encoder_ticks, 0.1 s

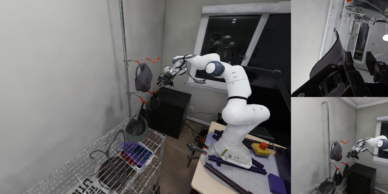R joints -47 43 20 -76 54 82 -131, 649 -127 284, 14 96 -26, -97 8 -21, 26. Camera 153 785 752, 50 -70 -51, -81 -58 0
1508,2536,2280,1183,2658,2976,555,26

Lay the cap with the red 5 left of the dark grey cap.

1508,2536,2280,1183,2658,2975,556,26
